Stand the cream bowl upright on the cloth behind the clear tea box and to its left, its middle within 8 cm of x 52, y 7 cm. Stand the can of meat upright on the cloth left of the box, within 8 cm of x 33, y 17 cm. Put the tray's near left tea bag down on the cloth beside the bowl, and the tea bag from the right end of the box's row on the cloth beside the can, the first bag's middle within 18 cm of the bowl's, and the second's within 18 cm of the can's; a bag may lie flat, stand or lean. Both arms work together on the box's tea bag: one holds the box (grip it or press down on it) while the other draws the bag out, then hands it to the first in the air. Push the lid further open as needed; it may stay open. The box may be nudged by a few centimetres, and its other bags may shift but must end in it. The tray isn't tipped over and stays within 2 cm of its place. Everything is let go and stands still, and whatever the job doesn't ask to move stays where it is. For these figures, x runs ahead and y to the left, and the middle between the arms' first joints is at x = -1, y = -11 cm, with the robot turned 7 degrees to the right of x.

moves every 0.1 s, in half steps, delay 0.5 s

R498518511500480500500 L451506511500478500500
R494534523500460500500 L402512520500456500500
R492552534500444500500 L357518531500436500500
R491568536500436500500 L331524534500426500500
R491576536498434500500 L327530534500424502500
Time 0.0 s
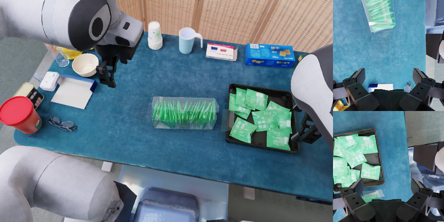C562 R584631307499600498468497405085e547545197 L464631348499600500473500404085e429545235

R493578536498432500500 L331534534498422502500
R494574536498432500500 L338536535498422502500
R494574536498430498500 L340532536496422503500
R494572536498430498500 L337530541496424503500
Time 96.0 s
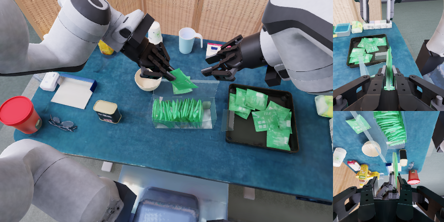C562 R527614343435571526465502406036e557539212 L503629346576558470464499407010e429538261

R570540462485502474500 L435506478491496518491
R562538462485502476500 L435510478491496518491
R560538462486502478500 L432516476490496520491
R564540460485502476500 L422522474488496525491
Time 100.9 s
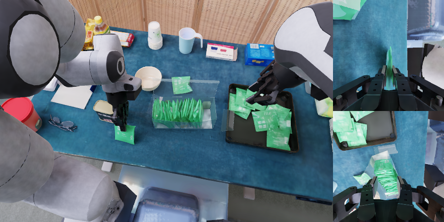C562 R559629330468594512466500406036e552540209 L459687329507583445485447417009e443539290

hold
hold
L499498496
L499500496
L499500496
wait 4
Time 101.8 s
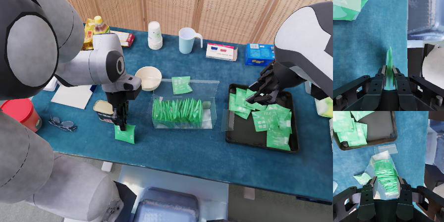C562 R559629330468594512466500406036e552540209 L459687329507584446485447417009e443539290

hold
L500500500500500500540
L500500500500500500540
L500500500500500500540
L500500500500500500540
L500500500500500500540
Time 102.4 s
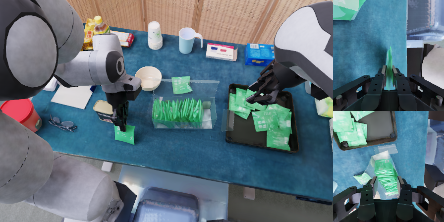C562 R559629330468594512466500406036e552540210 L459687329507583445485447417009e443539290

L500500500500500500533
L500500500500500500524
L500500500500500500515
L500500500500500500506
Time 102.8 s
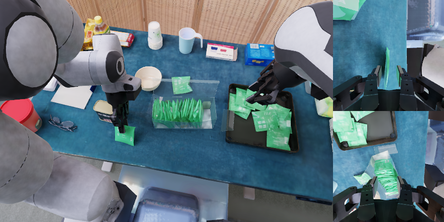C562 R559629330468594512466500406036e552540210 L459687329507583445485447417033e443539290

hold
hold
hold
hold
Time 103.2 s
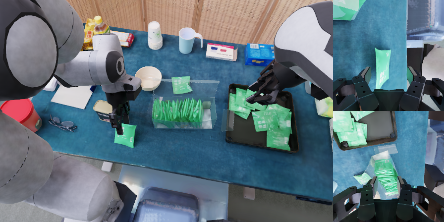C562 R559629330468594512466500406036e552540210 L459687329507583445485447417067e443539290

hold
hold
hold
hold
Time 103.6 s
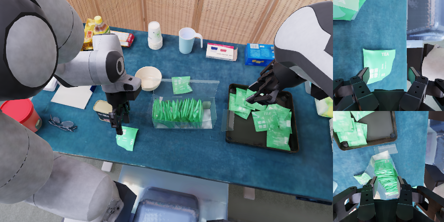C562 R559629330468594512466500406036e552540210 L459687329507583445485447417070e443539290

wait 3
L502498512
L505496526
L508488541
L510480553
L509444549
L508410543
L505382536
L500364533
L497358529
L495358527
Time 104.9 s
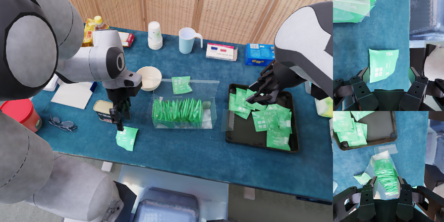C562 R559629330468594512466500406036e552540210 L460684333508584447484448416070e443539289

L491400518
L488444512499500506500
L487480505497500507500
L486498501495500507500
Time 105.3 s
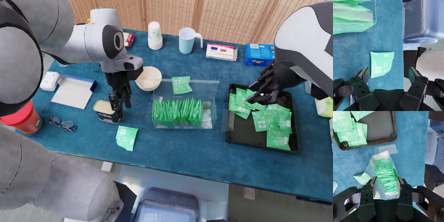C562 R559629330468594512466500406036e552540210 L462669338509583446484447417070e441538283

L486502503495500507500
L486504503495500507500
L489504504495500505500
L493502505
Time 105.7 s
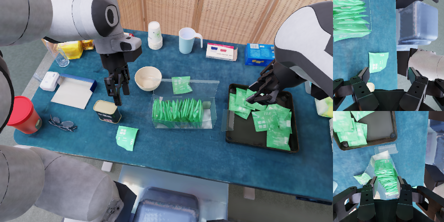C562 R559629330468594512466500406036e552540210 L463654341510584447483449416070e438537274

L497502507
L500500508
L499498506
hold
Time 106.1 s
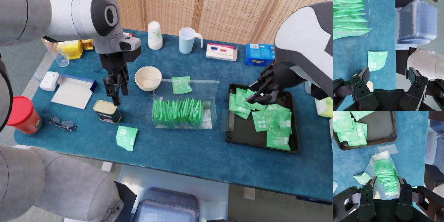C562 R559629330468594512466500406036e552540210 L462654340509584446484448416070e438537274

hold
hold
hold
hold
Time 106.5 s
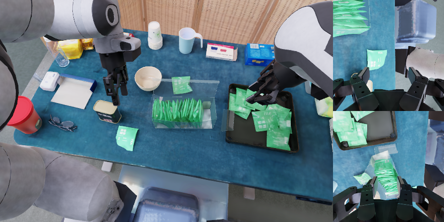C562 R559629330468594512466500406036e552540210 L461654341508583445485446417070e438537275

hold
hold
hold
hold
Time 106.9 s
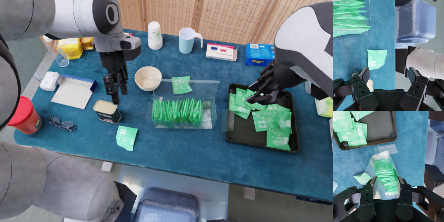C562 R559629330468594512466500406036e552540210 L461654341507583445485446417070e438537276

hold
hold
hold
hold
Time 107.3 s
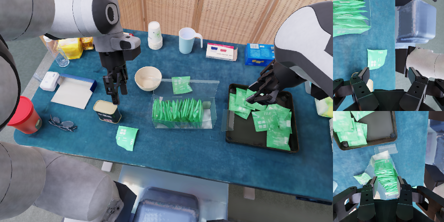C562 R559629330468594512466500406036e552540210 L461654341508583445485446417070e438537276

hold
hold
hold
hold
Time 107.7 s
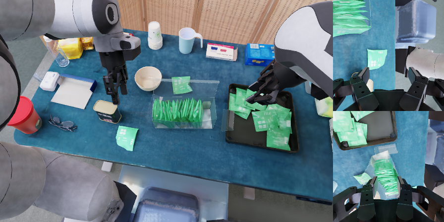C562 R559629330468594512466500406036e552540210 L461654341508583445485446417070e438537276

hold
hold
hold
hold
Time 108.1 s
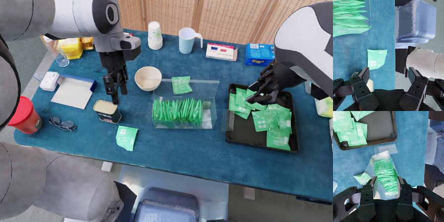C562 R559629330468594512466500406036e552540210 L461654341508583445485446417070e438537276

done
